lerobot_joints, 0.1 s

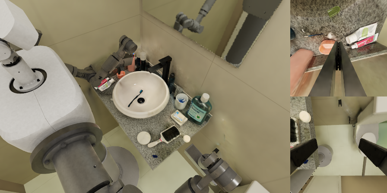R joints 120 -71 -81 -114 21 132 2, 394 -427 128, 24 1 -97, -3 -100 -2, 94. L joints 45 96 89 77 -158 129 111, 442 396 100, -12 22 -97, -97 18 16, 0. Camera 71 -413 955, 37 47 -80, 79 -61 0
{"right_j1.pos": 120.1, "right_j2.pos": -71.4, "right_j3.pos": -80.8, "right_j4.pos": -113.8, "right_j5.pos": 21.3, "right_j6.pos": 131.5, "right_j7.pos": 2.0, "right_grip.pos": 100, "left_j1.pos": 44.5, "left_j2.pos": 96.1, "left_j3.pos": 89.1, "left_j4.pos": 77.3, "left_j5.pos": -157.7, "left_j6.pos": 128.9, "left_j7.pos": 110.6, "left_grip.pos": 0}

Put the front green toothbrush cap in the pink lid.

{"right_j1.pos": 120.1, "right_j2.pos": -71.4, "right_j3.pos": -80.8, "right_j4.pos": -113.8, "right_j5.pos": 21.3, "right_j6.pos": 131.5, "right_j7.pos": 2.0, "right_grip.pos": 100, "left_j1.pos": 46.6, "left_j2.pos": 96.1, "left_j3.pos": 88.5, "left_j4.pos": 81.6, "left_j5.pos": -157.8, "left_j6.pos": 129.8, "left_j7.pos": 110.8, "left_grip.pos": 14}
